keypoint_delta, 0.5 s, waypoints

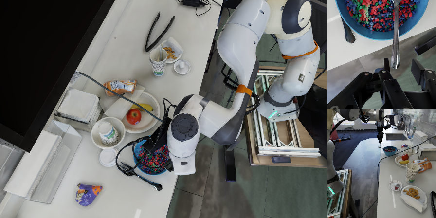R 49 872 214, 0 100 0, 65 0 76, 38. Camera 1027, -1 90 45, 100 1 0

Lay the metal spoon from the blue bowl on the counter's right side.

R502576501502501504496501496
